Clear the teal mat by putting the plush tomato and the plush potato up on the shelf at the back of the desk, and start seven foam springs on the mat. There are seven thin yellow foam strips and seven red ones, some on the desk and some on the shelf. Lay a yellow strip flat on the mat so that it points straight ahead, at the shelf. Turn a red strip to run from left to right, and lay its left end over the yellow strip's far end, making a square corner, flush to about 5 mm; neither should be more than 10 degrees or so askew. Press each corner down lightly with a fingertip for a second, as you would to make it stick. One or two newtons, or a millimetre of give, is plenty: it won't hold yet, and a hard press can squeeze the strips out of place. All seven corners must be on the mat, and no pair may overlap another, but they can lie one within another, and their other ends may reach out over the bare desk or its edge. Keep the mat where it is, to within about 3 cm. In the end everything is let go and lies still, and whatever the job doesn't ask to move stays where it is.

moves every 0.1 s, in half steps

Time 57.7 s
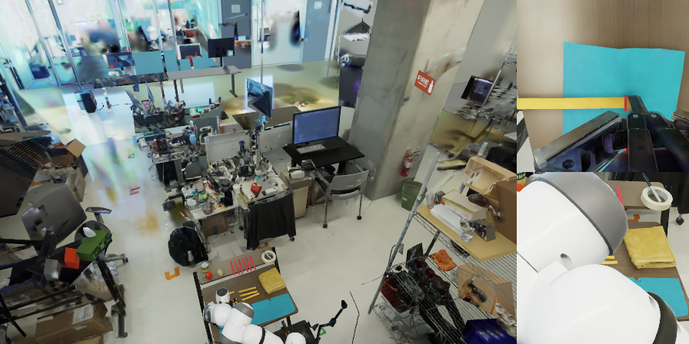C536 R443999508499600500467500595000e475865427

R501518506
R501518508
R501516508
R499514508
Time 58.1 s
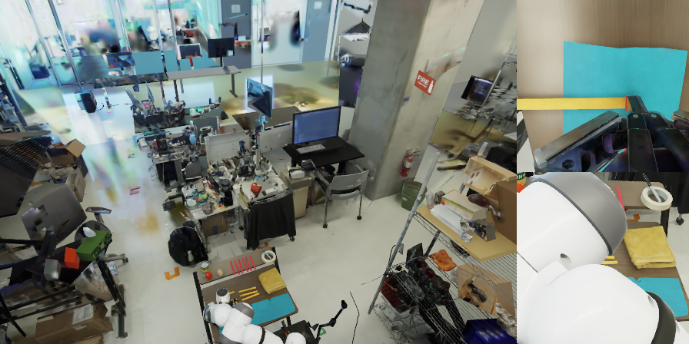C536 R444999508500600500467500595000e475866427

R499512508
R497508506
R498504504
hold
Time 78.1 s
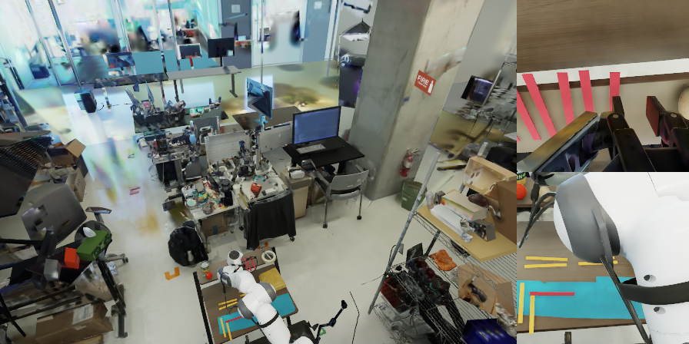C536 R452968582489594533405499470028e500864459

R488536596508496499500
R490536579506496499500
R491546565
R489552549
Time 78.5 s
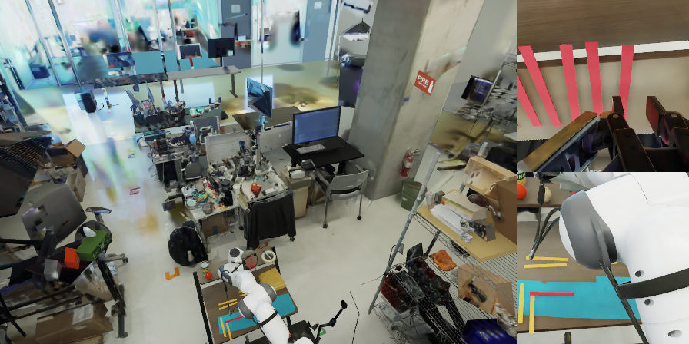C536 R451971591489593536405500470028e500873464

R488554541
R489546533
R492542525
R494540519
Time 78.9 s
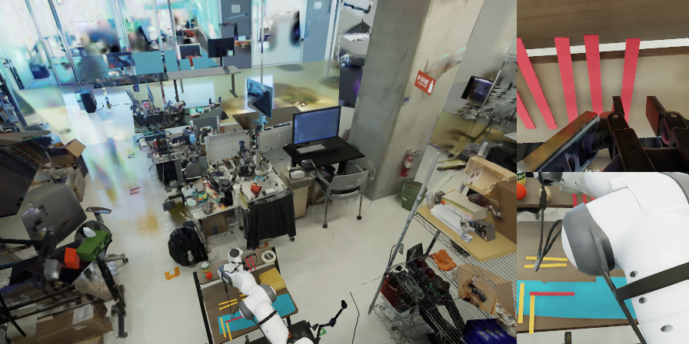C536 R450975594488592536405500469028e501880466

R495538515
R497536510
R499534508
R499532508
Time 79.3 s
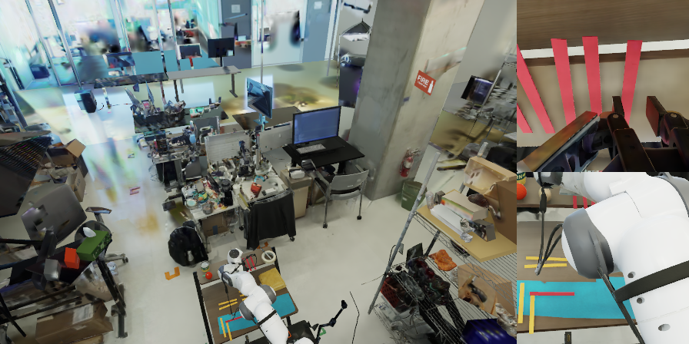C536 R450977595489592536405501468028e501882467

R499530508
R499530508
R499530508
R499530508
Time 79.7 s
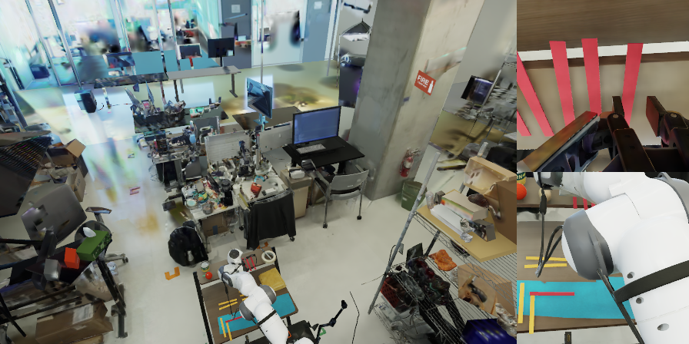C536 R450978595489593536405501468028e501883467

R499530508
R501530508
R501526508
R501524508
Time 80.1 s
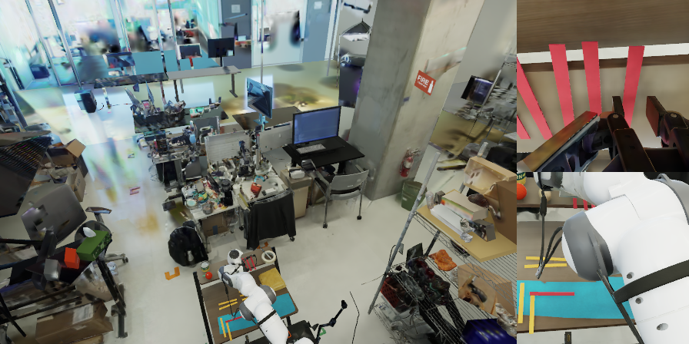C536 R450979595489593536405501468028e501884467

R499522508
R499522508
R499522508
R499520508
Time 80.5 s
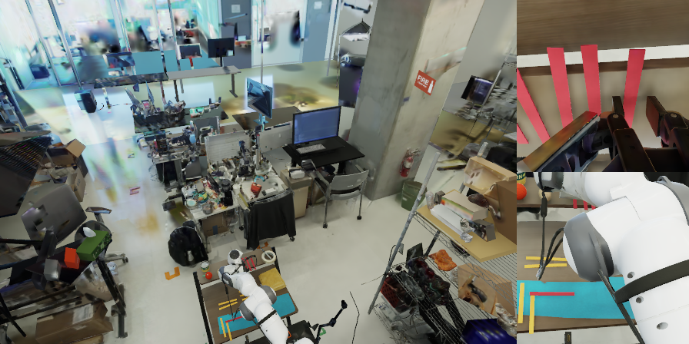C536 R450981595488593535405500468028e501885468

R499512508
R500500500
R500500500
hold
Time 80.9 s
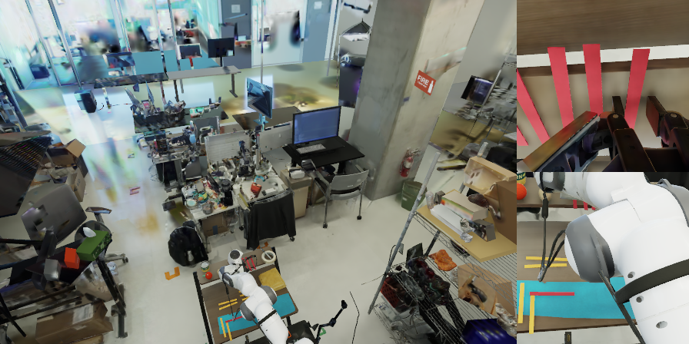C536 R450981596488593535405500468028e502886468

hold
R500500498500500500471
R500500498500500500471
R502500498500500500474
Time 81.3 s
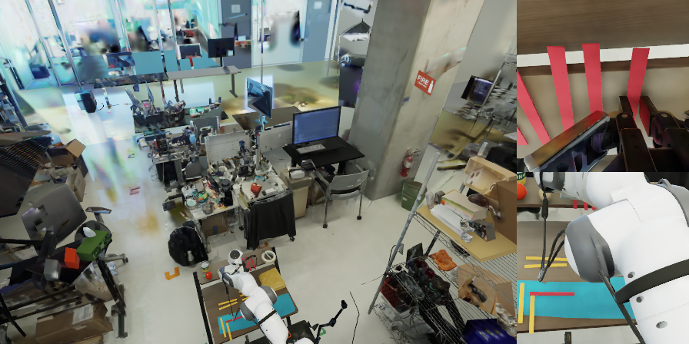C536 R450981596488593536405500468013e502886468

R502500498500500500484
R501480494500500500489
R501460490500500500489
R502446464500506500489
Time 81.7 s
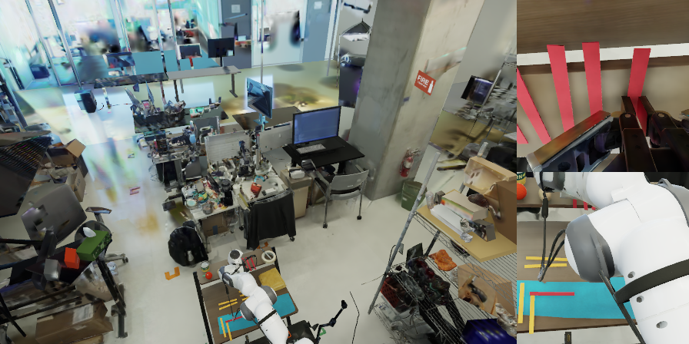C536 R450980596488593536405500468011e501885468

R506436437500510500490
R507442429498512498490
R511452410498526498490
R518462400500542500490
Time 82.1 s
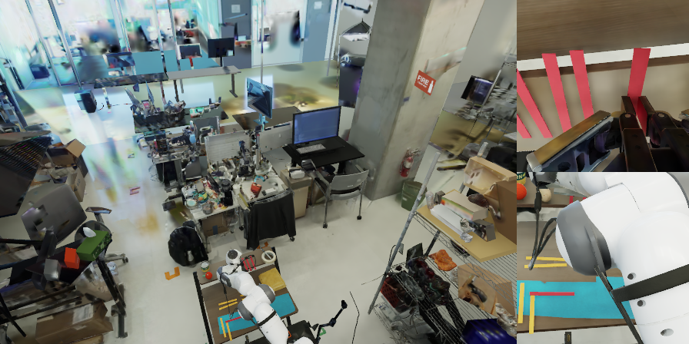C536 R448974589490593535403500474011e498876463

R523474391502552500490
R524480385502558500490
R524484383502558500490
R526484385502560502490
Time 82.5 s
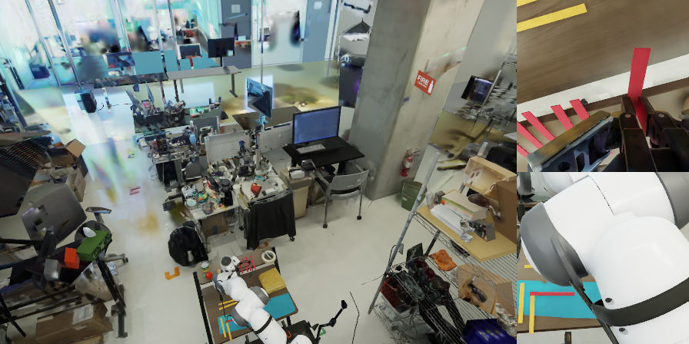C536 R448974575502593536400502500011e490868452

R525488389502560502490
R525492391502560504490
R521498393502560504490
R519504393500562504490
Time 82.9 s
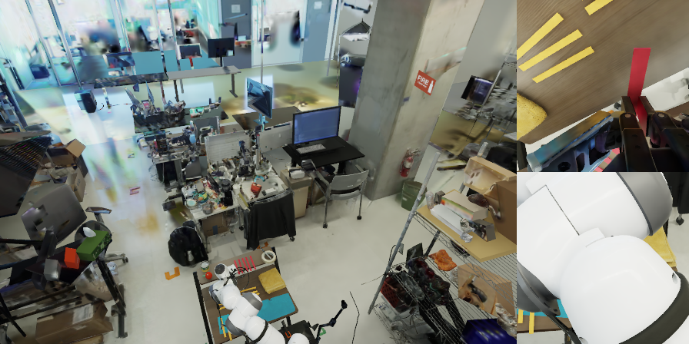C536 R449976563511592537403502525011e483865442

R515512396500562504490
R512518400500562504490
R509526409500560504490
R506534417502560502490
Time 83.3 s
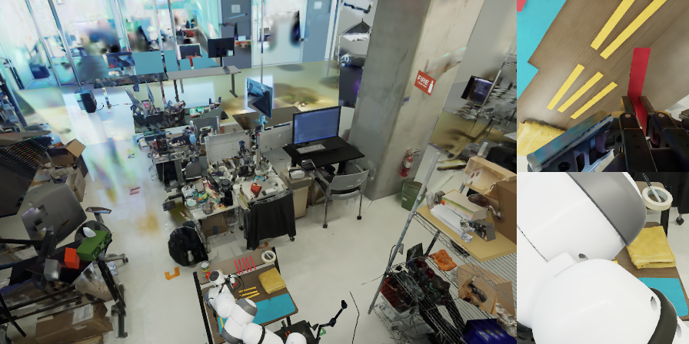C536 R449980547521593530416501555011e477865431

R502542425502560502490
R497548432502560502490e473532469
R493552436504560502490
R488554443504560502490
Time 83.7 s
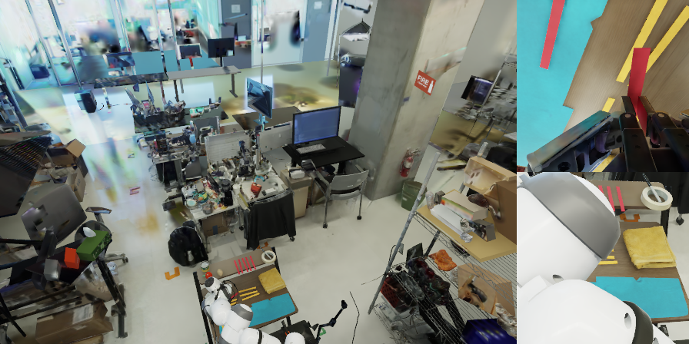C536 R450989535530593523436502576011e473870427

R483556448502560502490
R479558452502558502490
R481540470502544504490
R481538474502532504490
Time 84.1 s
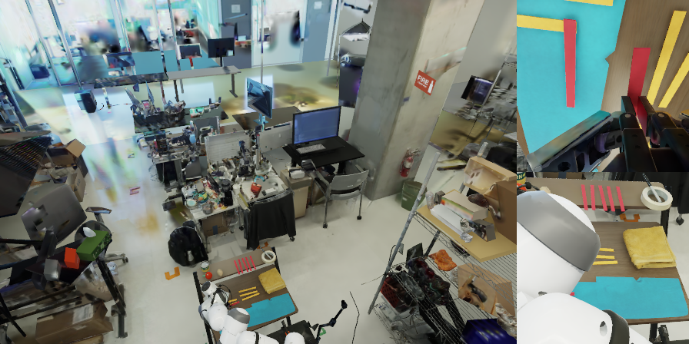C536 R449997528535592516455502589011e471876425

R481534476502522504490
R481532476500518504490
R479530476500514504490
R482524480500512504490
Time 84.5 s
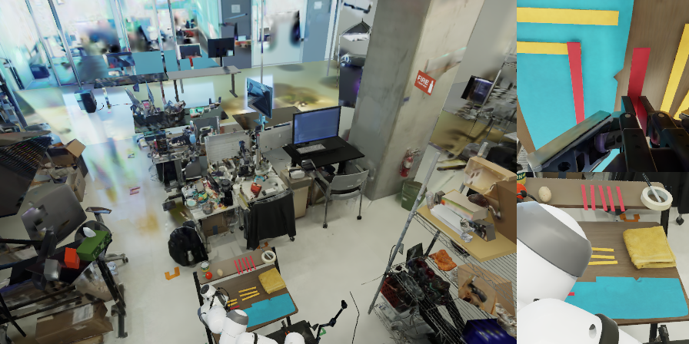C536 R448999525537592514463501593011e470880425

R482518486500510504490
R485514489500508504490
R485514491500506504490
R485514491499504506490
